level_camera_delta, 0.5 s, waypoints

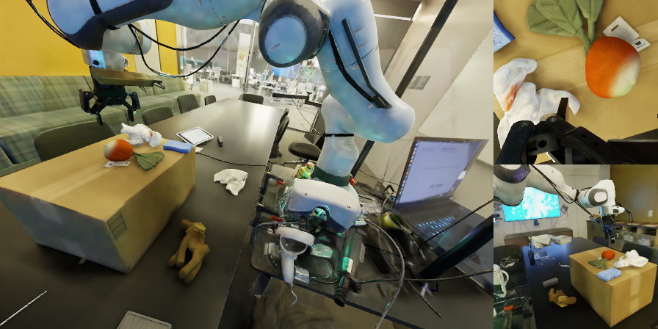R -418 229 540, -9 100 2, -54 -3 -84, 84. Camera 625, 8 52 85, 99 -15 0

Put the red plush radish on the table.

R500524478505509501500
